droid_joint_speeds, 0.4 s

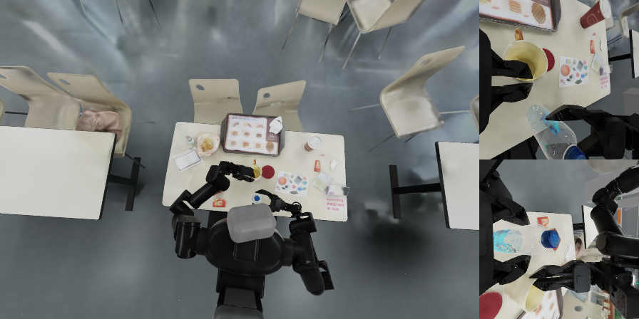R joints 39 -27 2 -135 6 10 63, 200 -46 149, 15 87 -47, 99 -17 0, 61. L joints -14 25 -38 -118 -26 42 -80, 318 -28 116, -11 -64 -76, -99 15 2, 7. Camera 177 41 1452, 18 2 -98, 12 -99 0

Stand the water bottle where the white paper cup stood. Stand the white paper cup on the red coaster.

[0.00, 0.00, 0.00, 0.00, 0.00, 0.00, 0.00, 0.77, -0.79, -0.25, -0.67, 0.61, 0.31, -0.02, 0.16, 1.00]
